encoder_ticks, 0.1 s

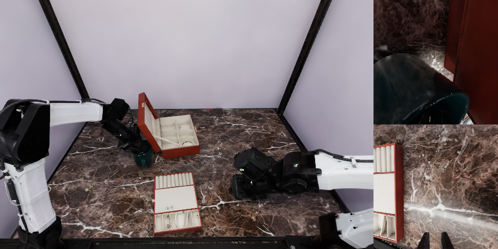R joints 68 69 42 -34 10 59, 149 -150 98, 35 35 -87, 11 -93 -34, 15. L joints -18 110 79 -45 33 -33, 354 188 81, 0 -59 -81, 18 -80 58, 13. Camera -166 5 652, 76 0 -65, -1 -100 0
2823,2838,2526,1665,2163,2721,15,1843,3304,2948,1536,2426,1677,13

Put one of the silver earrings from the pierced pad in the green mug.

2823,2838,2526,1665,2163,2721,15,1855,3292,2975,1490,2429,1690,12
